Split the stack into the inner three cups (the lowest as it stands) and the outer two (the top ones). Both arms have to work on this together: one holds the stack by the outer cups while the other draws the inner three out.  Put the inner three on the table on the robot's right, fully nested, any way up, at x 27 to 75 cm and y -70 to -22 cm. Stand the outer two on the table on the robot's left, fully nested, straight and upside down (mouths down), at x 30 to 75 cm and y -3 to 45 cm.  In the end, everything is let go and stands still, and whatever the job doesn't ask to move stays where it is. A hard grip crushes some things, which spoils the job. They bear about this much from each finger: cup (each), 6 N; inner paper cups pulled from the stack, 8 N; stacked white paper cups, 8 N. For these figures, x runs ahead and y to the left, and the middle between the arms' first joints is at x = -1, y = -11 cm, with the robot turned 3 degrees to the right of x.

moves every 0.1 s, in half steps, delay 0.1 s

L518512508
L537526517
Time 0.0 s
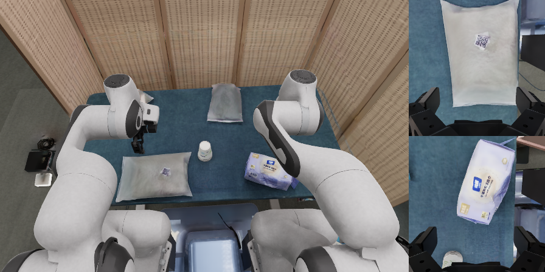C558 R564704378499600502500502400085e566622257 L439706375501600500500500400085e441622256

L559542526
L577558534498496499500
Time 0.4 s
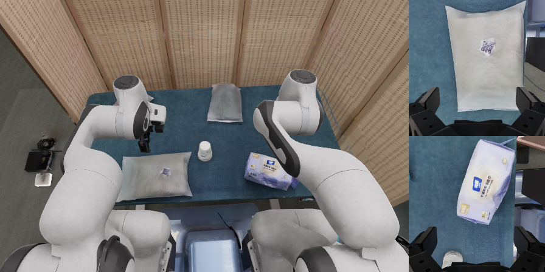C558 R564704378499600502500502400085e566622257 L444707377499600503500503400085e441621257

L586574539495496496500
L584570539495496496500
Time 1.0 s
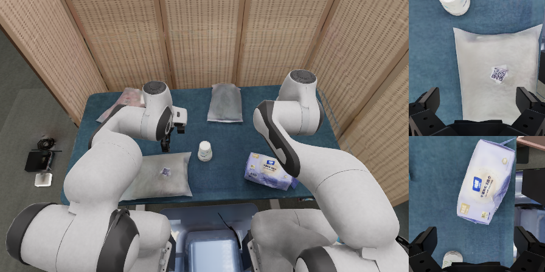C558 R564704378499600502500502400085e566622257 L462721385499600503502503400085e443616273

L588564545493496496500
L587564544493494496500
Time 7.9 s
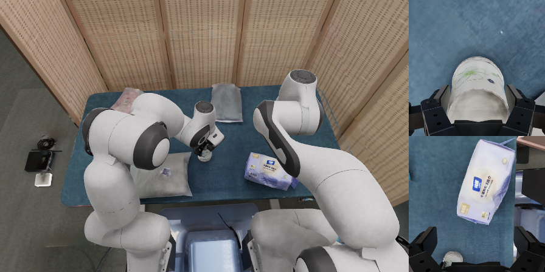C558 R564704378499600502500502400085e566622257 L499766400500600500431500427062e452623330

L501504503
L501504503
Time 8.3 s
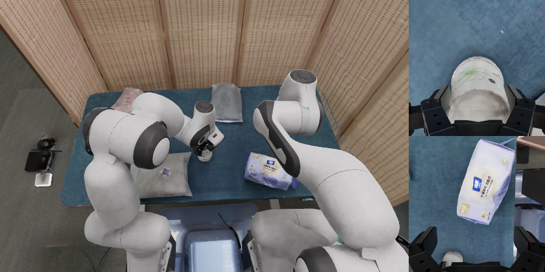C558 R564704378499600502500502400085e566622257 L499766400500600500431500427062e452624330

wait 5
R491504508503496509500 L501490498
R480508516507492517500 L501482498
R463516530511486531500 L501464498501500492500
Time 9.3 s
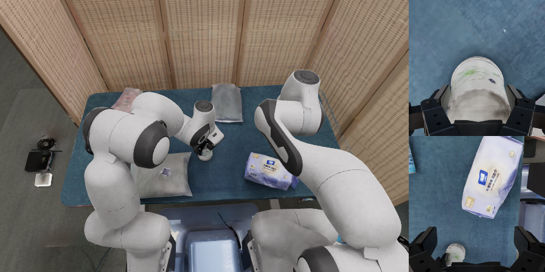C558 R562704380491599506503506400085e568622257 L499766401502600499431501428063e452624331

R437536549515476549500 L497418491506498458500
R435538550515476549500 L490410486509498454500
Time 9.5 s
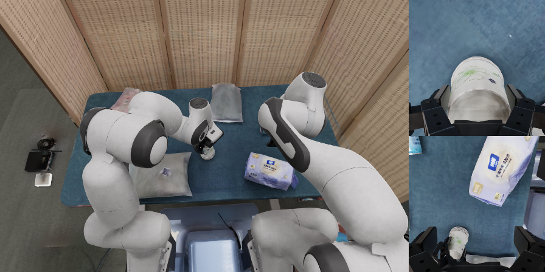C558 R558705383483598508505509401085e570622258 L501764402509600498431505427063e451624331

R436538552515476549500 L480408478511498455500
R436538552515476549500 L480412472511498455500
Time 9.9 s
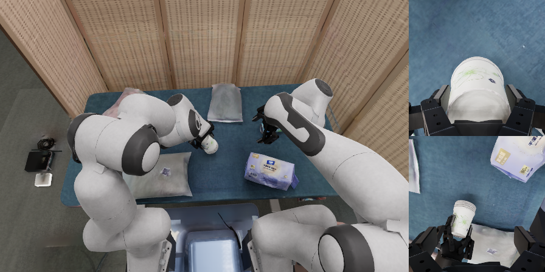C558 R549708390457589513513520403085e577619265 L502755405537593500436525427063e447620324

R442536554516476546500 L487414470507498454500
R443532557516476546500 L486414472508498452500
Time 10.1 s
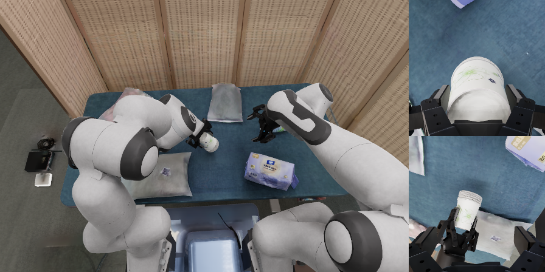C558 R543710393442581514516528405085e581618272 L501749404551586501441536427063e447618320

R444532561517478544500 L485416476506498451500
R443532563518478542500 L482418477506498449500
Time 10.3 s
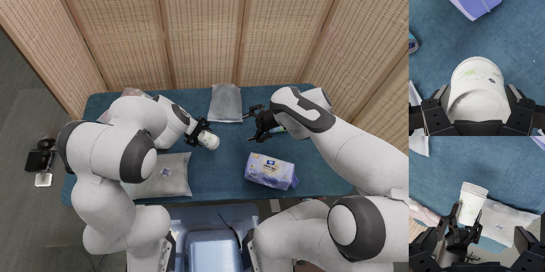C558 R539712395434574514517532407085e583617277 L501745404559580502445542428063e446618318

R442532561517476544500 L482418479506498449500
R438530557517476544500 L482420484507498448500
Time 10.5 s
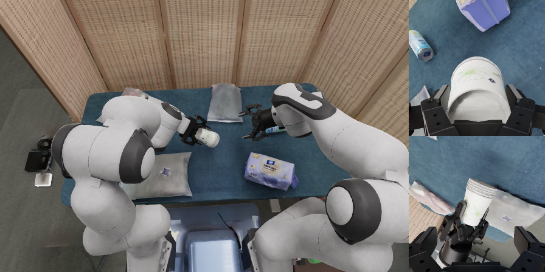C558 R533713400423562514516540410085e583616287 L499740405572570502453551428063e444617316

R438528557517476544500 L482420485507498448500
R438528553518476542500 L480422489507496448500
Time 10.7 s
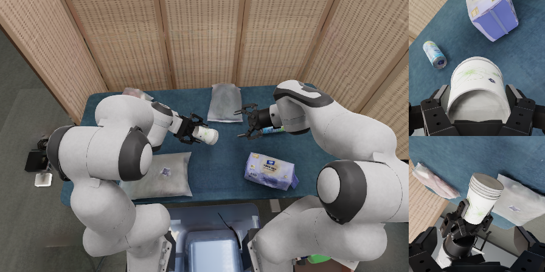C558 R528714403415551512516546413085e580615296 L497736405580559503460557429063e443617316

R435530550520476541500 L479426495508496446500
R430530544520476541500 L477434501506496445500
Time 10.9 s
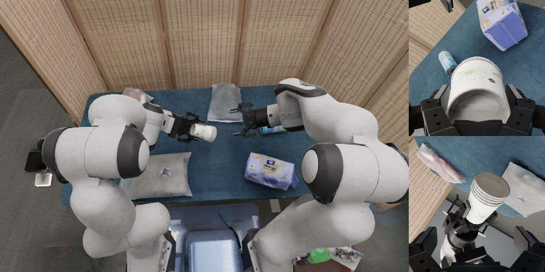C558 R523715405409540509514552415085e574615306 L495731405587549504468563429063e441617317

R433530537519478538500 L477444505506498445500
R451528528514484528500 L487458506504498457500
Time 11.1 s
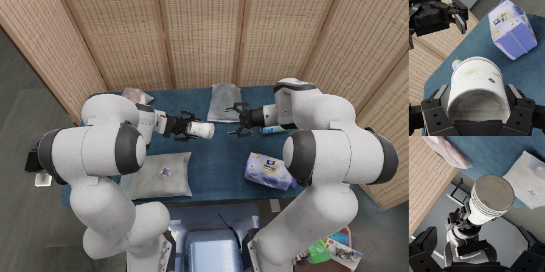C558 R519715407405531507513556418085e569616313 L493727405591540505474566430063e439617317

R459524522513486523500 L492464512505498461500
R463514517514488522500 L497466514503498465500
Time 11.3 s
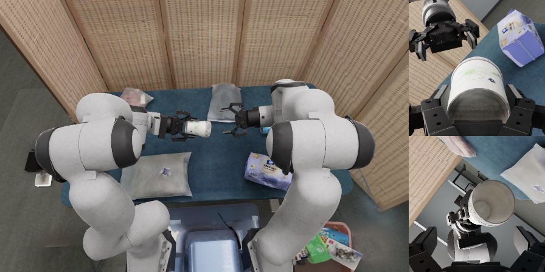C558 R514717408403522503512559420085e562619322 L490725405595530505482569430063e436618320

R464506513513490523500 L497464514505498468500
R471506511512492521500 L498466512504498470500
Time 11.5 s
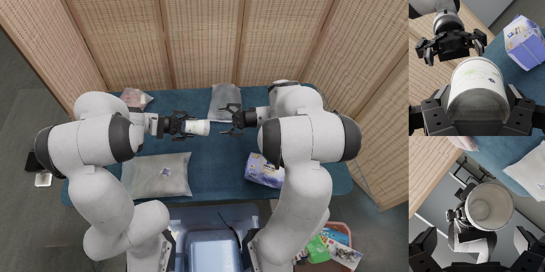C558 R511718409402518500511562422085e558621327 L489724406597523505487570430063e433620324

R480508510509494518500 L499468510504498474500
R484508509509494516500 L499468508503498478500
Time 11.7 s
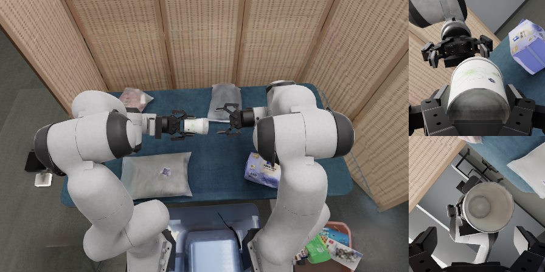C558 R508718409401512498509564424085e555623330 L487723407599515505493571430063e431622327

R484506509509494516500 L502468507503498478500
R484506509509494516500 L502466507503498478500
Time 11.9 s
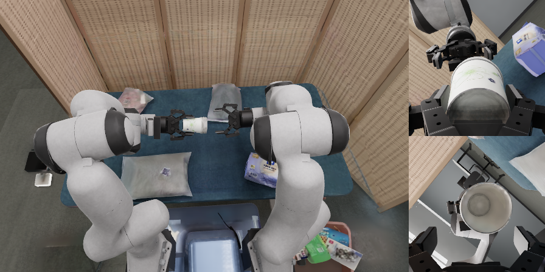C558 R507718409400509497509565425085e554624332 L487723408599512505495572430063e430623329

R482506509507494517500 L500466506503498478500
R487508508506496515500 L503468505504498480500
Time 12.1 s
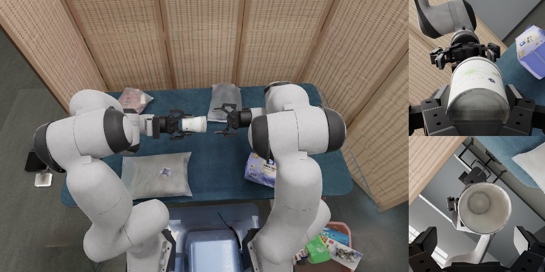C558 R505717409400505495507567426085e553626334 L486723409600508505498572430063e428624330

R491510508505496510500 L505470504505498485500
R497510508506498506500 L508472501504498489500
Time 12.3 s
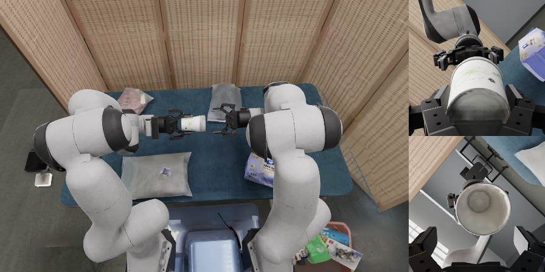C558 R504717409400503494507568427085e552627336 L485722409600504505500572431063e427625332

R501506509504500506500 L511472499503498491500
R502504507504500506500 L511470498503498492500
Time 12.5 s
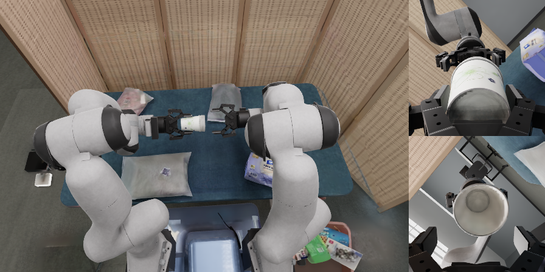C558 R504718409400502493507568427085e552627337 L485722409600503505501572431063e426625333

R502502507504500506500 L511470498503498492500
R503506505 L509476497
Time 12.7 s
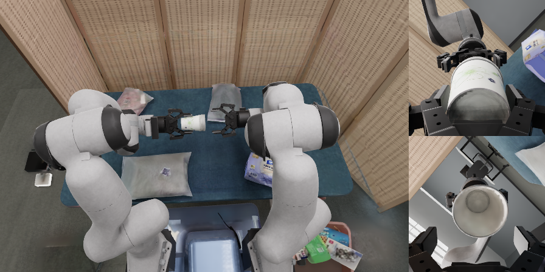C558 R504718410400501493506568427085e552628337 L485721410600501506503572431063e426625333

R501506504 L508482494
R499506502 L506490494
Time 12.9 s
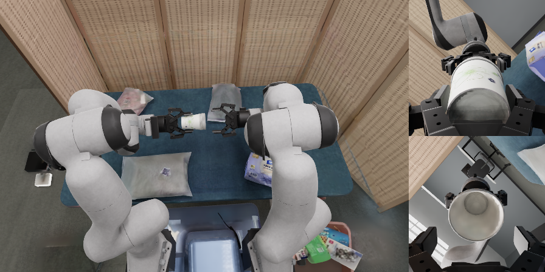C558 R504718410400500493505569428085e551628338 L486720410600499506505573431063e426625333

L504492493
L504494493
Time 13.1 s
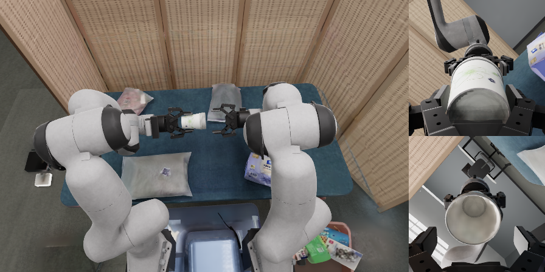C558 R504719410400500493505569428085e551629339 L486719410600499506505573431063e426625333

R500496500 L503496492
R500496500 L503498492
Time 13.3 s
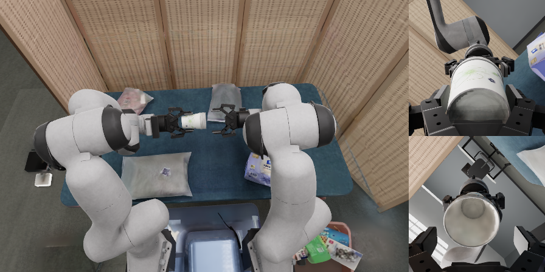C558 R504719410400500493505569428085e551629339 L486719410600499506505573432063e426625332

R500496500 L500500494
L499504497
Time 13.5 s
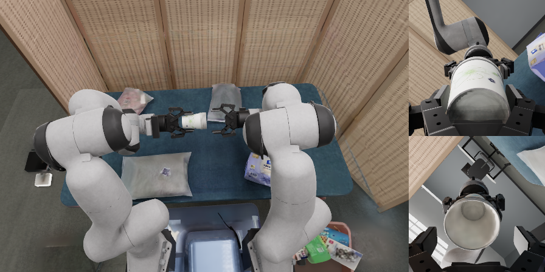C558 R504719410400500493505570428085e551629339 L486718409600499506505573432063e427625332

L498504499
L499504502
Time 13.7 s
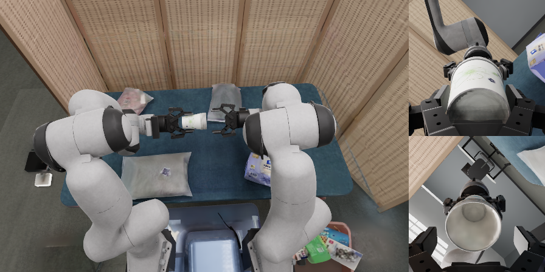C558 R504719411400500493505570428085e551629339 L486718409600499506504573432063e427624331

L499504504
L501504504
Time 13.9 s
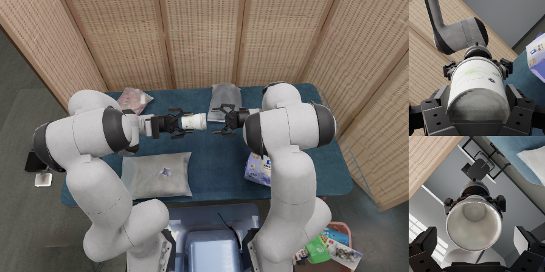C558 R504719411400500493505570428085e551629339 L486718409600500506505573432063e427624331

L501504504
L501504503
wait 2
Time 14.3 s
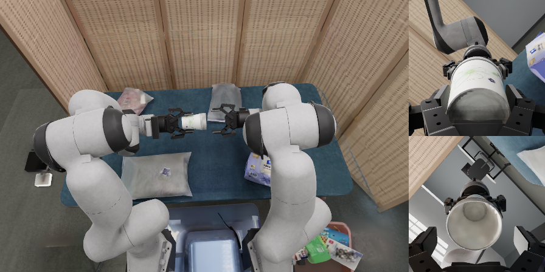C558 R504719411400500493505570428085e551629339 L486719409600500506504573432063e427624331

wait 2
R490498499
R480500497
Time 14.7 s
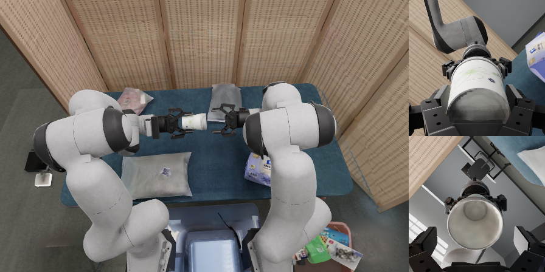C558 R504718411400500493505570429085e551629339 L486719409600500506504573432063e427624331

R478500497
R472504495
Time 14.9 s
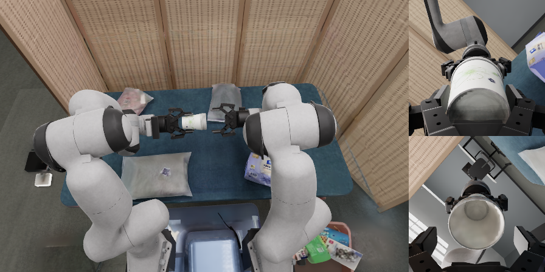C558 R503718411400499493505570429085e551629339 L486719409600500506504573432063e427624331

R472506497
R472506497
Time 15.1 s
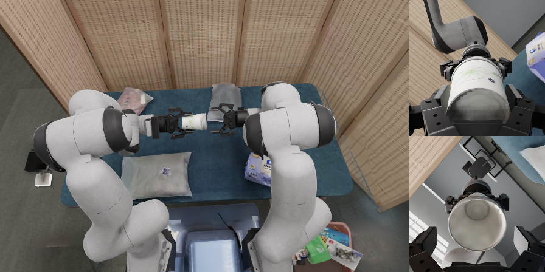C558 R502718410400499492504570429085e551629339 L486719409600500506504573432063e427624331

R472508497
R475508498
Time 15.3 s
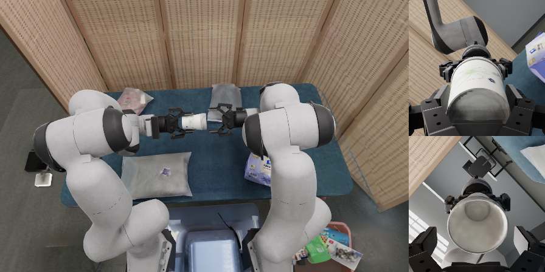C558 R500717410400498492504570429085e550629339 L486719409600500506504573432063e427624331

R477508499497502495500
R478508497497502495500
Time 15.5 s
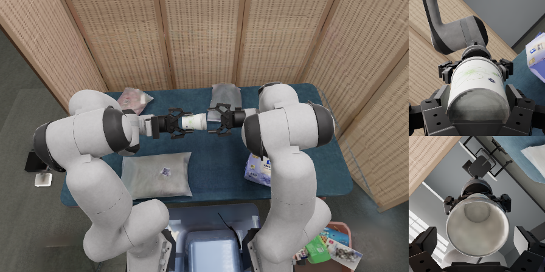C558 R499718410400498492504570429085e550629339 L486719409600500506504573432063e427624331

R482508498497502495500
R486508497497504495500
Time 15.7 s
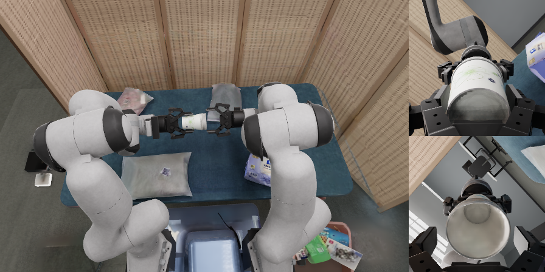C558 R498718410400498492505570429085e550629338 L486719409600500506504573432063e427624331

R488508498497504495500
R492508497497504495500
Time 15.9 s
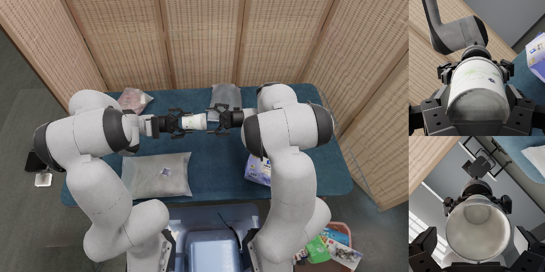C558 R497718410400499492505570429085e549629338 L486719409600500506504573432063e427624331

R492508497
R493508496
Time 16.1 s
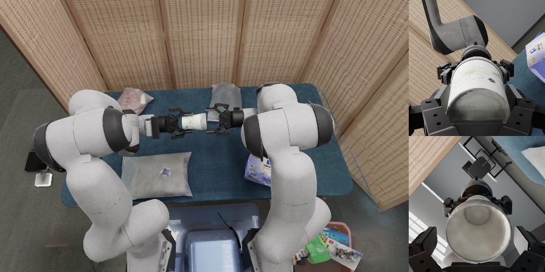C558 R497718410400499493505570429085e549629338 L486719409600500506504573432063e427624331

R493506496
R493502496
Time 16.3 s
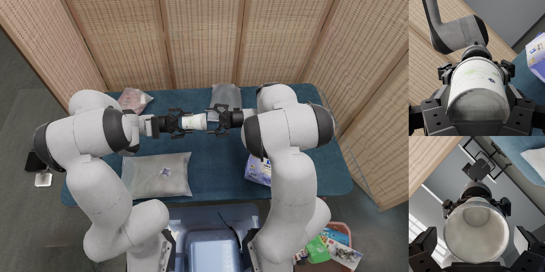C558 R497718410400500493505570429085e549629338 L486719409600500506504573432063e427624331

hold
hold
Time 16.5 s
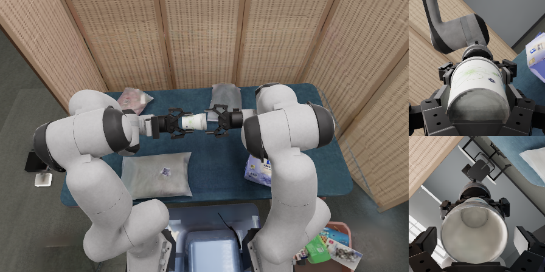C558 R496719410400501494505570428085e549628337 L486719409600500506504573432063e427624331

hold
hold
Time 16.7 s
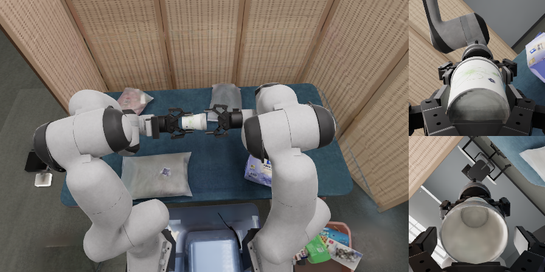C558 R496719410400501494505569428085e549628337 L486719409600500506504573432063e427624331

hold
hold
hold
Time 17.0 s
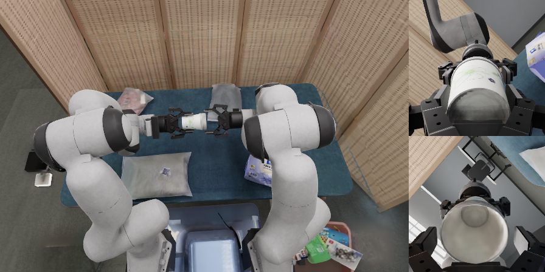C558 R496718410400501494505569428085e550628337 L486719409600500506504573432063e427624331

hold
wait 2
R501502503499498502487
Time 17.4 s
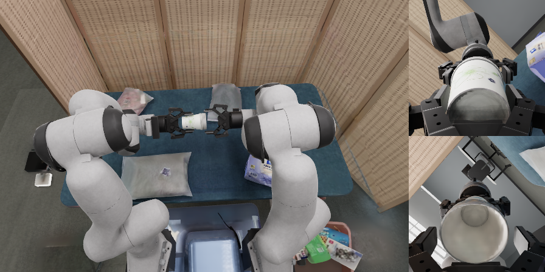C558 R496718410400501494505569428085e550628337 L486719409600500506504573431063e427624331

R501502503499498502487
R501502503499498502489
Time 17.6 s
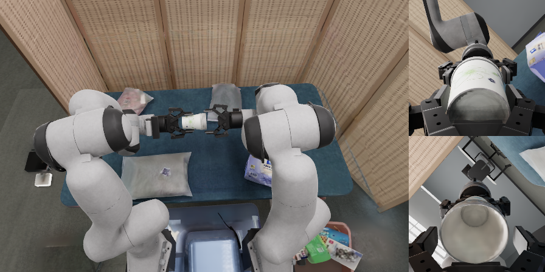C558 R496718410400501494505569428078e550628337 L486719409600500506504573431063e427624331

hold
hold
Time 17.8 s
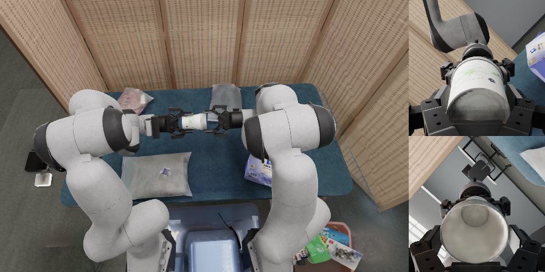C558 R496718410400501494505569428072e550628337 L486719409600500506504573432063e427624331

hold
hold
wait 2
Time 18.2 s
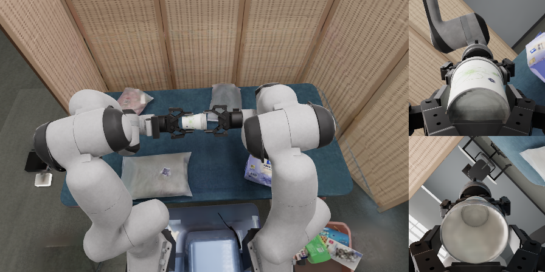C558 R496718410400500494505569428072e549628337 L486719409600500506504573432063e427624331

hold
R506502502
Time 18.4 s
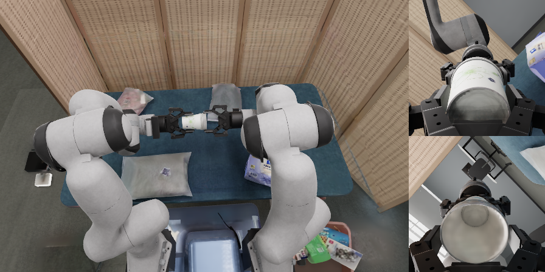C558 R496719410400500493505569428072e549628338 L486719409600500506504573432063e427624331

R510500501
R521500501
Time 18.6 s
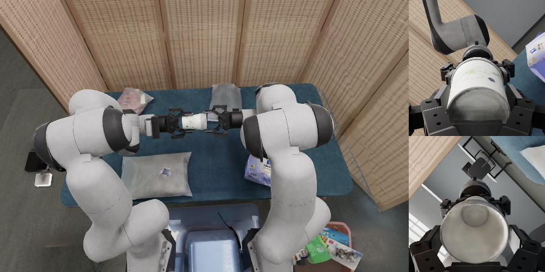C558 R496719410400499493505569428072e549629338 L486719409600500506504573432063e427624331

R531500502
R548500501 L490498499
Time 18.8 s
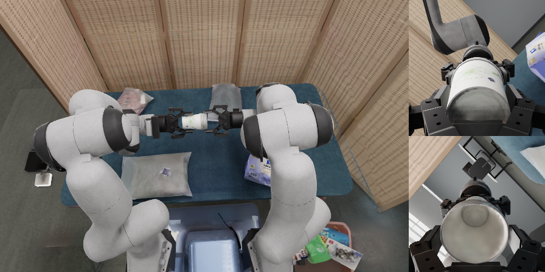C558 R497719410400499493504569428072e549629338 L486719409600500506504573432063e427624331

R559500501 L484500497
R549500498 L482500496
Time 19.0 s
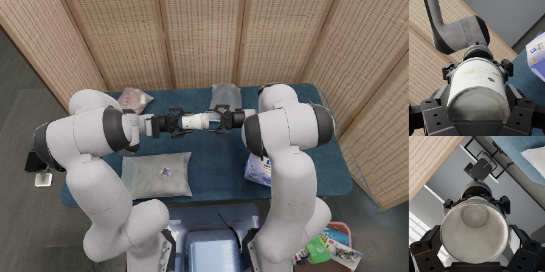C558 R500719411400499494503569427072e550629339 L486719409600500506504573432063e427624331

R548500495 L476500496
R540500493504496495500 L472500495
